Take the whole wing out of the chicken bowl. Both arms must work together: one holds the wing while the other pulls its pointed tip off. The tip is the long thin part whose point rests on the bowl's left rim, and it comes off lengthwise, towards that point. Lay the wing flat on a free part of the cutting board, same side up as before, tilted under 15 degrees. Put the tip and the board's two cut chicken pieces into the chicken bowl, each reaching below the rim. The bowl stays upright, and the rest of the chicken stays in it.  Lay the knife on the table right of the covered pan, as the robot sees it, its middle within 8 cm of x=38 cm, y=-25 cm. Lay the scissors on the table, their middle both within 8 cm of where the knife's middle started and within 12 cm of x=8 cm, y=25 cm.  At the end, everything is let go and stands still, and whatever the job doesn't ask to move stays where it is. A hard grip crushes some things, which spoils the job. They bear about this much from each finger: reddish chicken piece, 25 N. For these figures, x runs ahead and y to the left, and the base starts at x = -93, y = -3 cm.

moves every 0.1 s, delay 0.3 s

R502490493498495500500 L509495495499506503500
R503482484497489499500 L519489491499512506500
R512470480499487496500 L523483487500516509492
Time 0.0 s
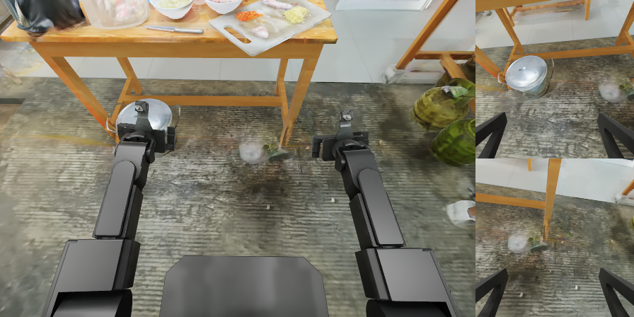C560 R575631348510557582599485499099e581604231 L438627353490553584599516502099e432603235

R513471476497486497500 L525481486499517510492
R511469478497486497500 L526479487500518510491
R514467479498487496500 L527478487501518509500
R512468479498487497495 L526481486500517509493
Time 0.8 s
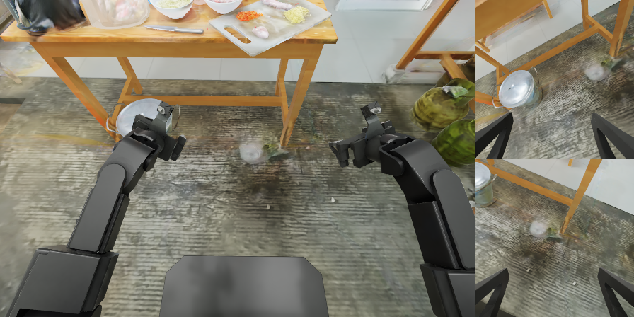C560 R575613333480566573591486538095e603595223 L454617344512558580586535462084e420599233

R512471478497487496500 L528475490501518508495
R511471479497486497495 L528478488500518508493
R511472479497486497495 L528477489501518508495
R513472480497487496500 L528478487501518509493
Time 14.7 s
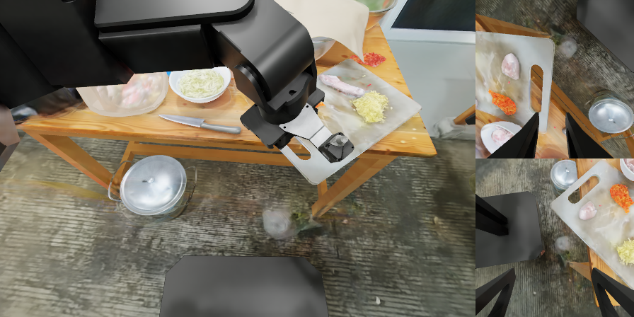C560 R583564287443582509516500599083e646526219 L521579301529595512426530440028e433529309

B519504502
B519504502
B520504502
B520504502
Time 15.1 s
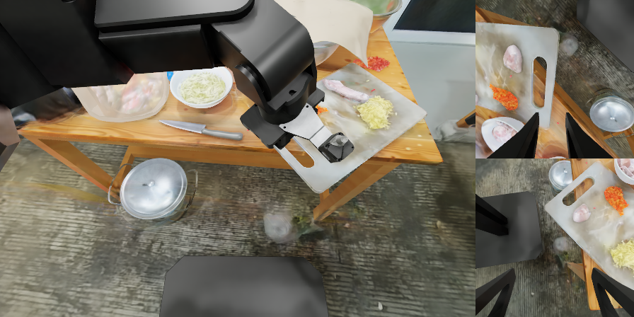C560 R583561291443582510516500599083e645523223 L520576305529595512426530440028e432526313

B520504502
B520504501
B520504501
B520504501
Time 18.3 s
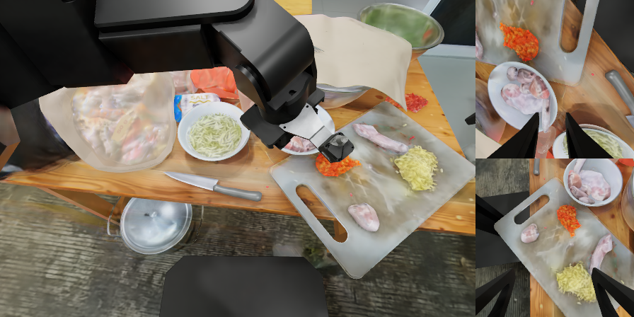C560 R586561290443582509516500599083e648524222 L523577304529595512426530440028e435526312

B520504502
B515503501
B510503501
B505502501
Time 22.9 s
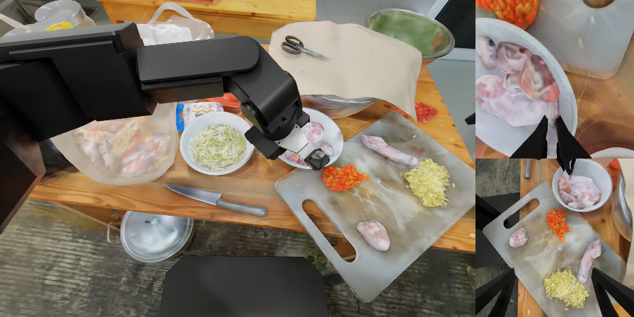C560 R582557290443582510516500599083e644519221 L522592310529595513426531440007e434535310

L500461497503505497493
L503458490503508496493
R491504503500498500500 L510465483503511496493
R483507506500497501500 L517470478503513496493
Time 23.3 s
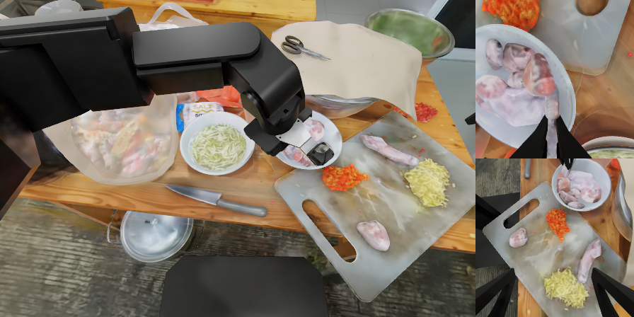C560 R582557290443582510516500599083e644520222 L521586309528596510425528440007e434531311

R475509507500495503500 L525476472502516495493
R473512505500494504500 L529479469502518494493
R472509506500494504500e495518522 L527483472502516495493
R475509505500495502500e496510521 L523484476502513495493
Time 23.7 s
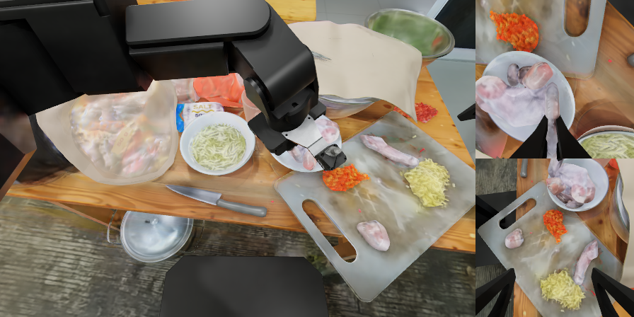C560 R580558292445583509515499599083e644523225 L524579302530595507418529450007e437526312

R484506502500496501500 L515486485502509496493
R482506501500496502500 L507488494502504497493
R482507502500496502500 L503489500502501497493
R481506503500496502500e496506515 L502489500502501497493
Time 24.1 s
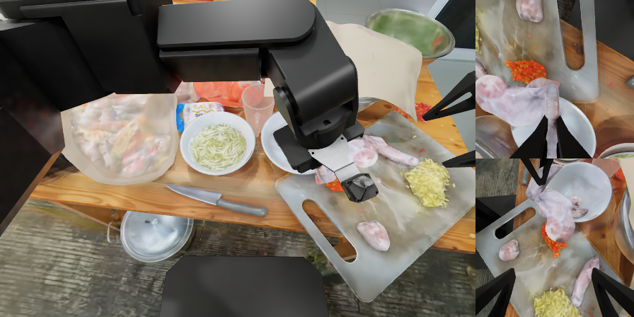C560 R572561295442581506510499600083e642530233 L533576292534594501411532467007e446525313

R488505501500497501500e499498511 L502489500502501497493
R492503500 L502488500502501497493
R493504501500498500500 L502488500501501497493
R491504501 L501491501
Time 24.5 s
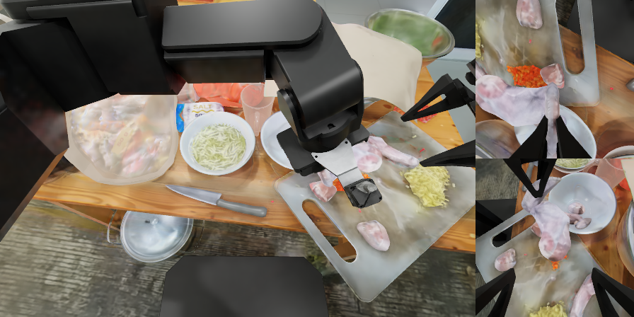C560 R566564297439579504506500600083e641534238 L534576291534594500411532468007e447526313

R489504501 L500495502
R490505501499498501500e498500509 L499497502
R490504501500497501500e498499510 L499498501
R495503501 L500498501
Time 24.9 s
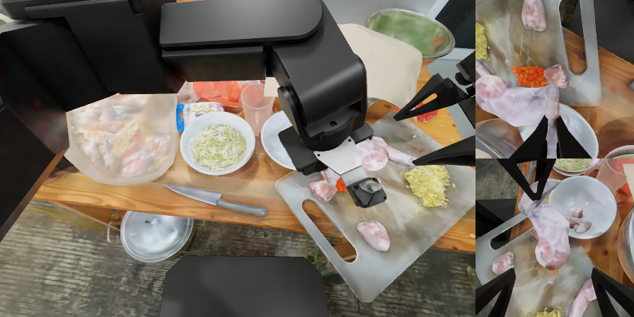C560 R564564298439579503505499600083e640534240 L534574291536593500411534469007e447526313

R496502500
R497502500
R497501500
R497501500
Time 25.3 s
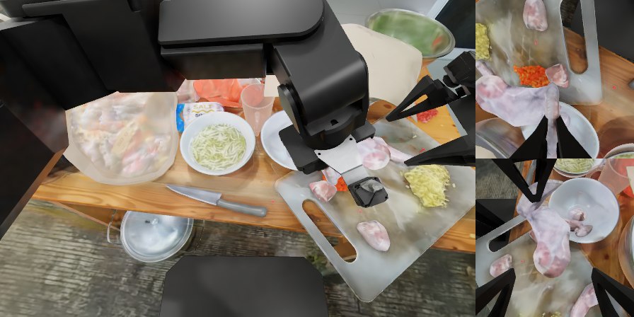C560 R562565298439579502503499600083e640534242 L534574291536593501411535470007e447525314

R497501500
R498501500
hold
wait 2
R495508500500500500495
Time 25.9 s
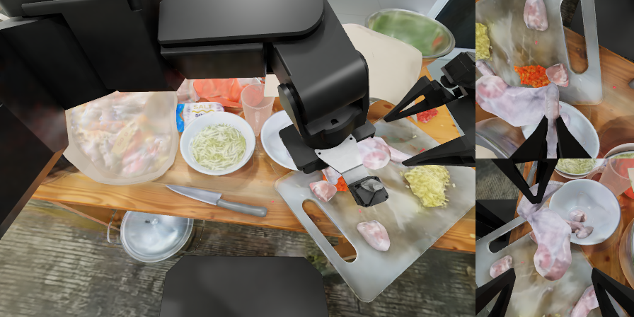C560 R561565298439579502502499600083e639535243 L534573291536593501411535470007e447525314

R490515501500501500495
R486519498498500501495
R488518496
R492513497
R493511496
R494511496
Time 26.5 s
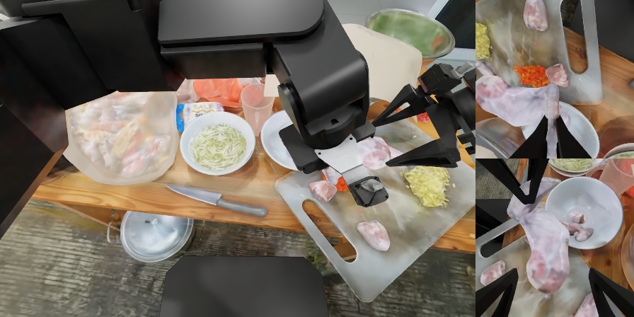C560 R558570299439579503503499600076e638539244 L534573291536593501411535470007e447525314

R493510496
R495508496
R495508496499500501493
R495509496499500500493
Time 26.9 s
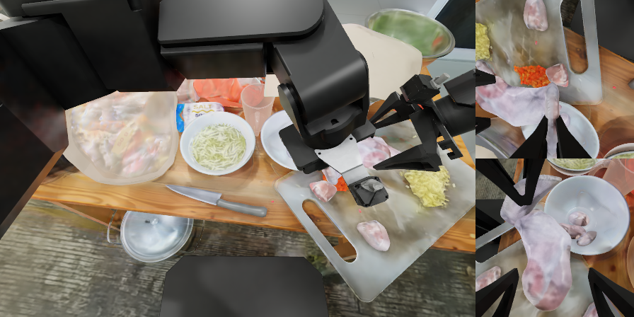C560 R555574300439579503503499600076e636542245 L534573291536593501411535470007e447525314

R495508496
R495506497
R497505496499500500491
R499504496499500500491
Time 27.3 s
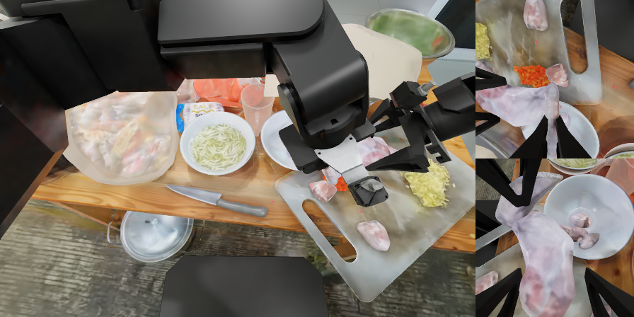C560 R553576300439579503503499600068e635545246 L534573291536593501411535470007e447525314

R500503496499500500482
R500503496499500500482
R500502497499500500482
R500502497499500500482
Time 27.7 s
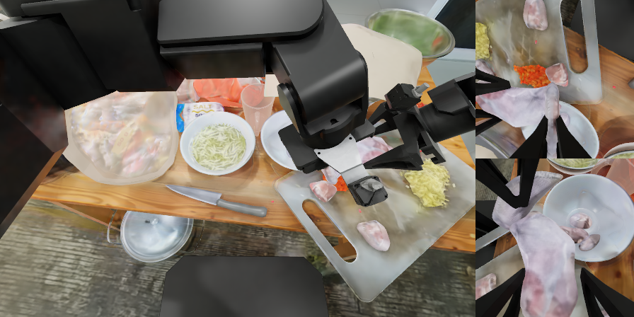C560 R553577300439579503503499600055e635546246 L534573291536593501411535470007e447525314

R500502497500499500482
R500501497500499500491
R500501498500500500491
R500501498500500500491
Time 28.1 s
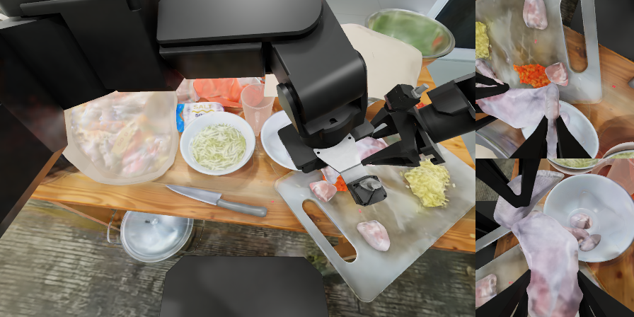C560 R552577299439579503504500600043e635546246 L534574291536593501411535470007e447525314

hold
hold
hold
L498499504
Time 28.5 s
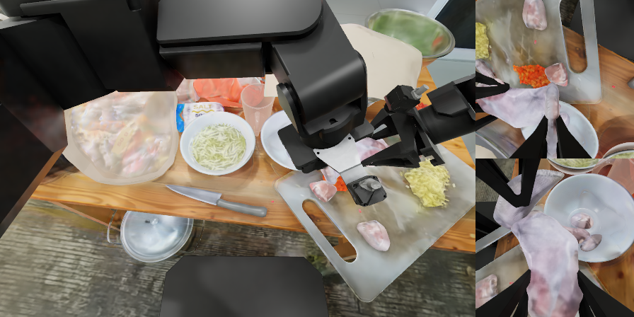C560 R552578299438579503504500600043e635546246 L534574291536593501411535470007e447525314

L496497507
L495495510
R501499502 L494494515
R501500502 L495495514
R500499502 L495499511
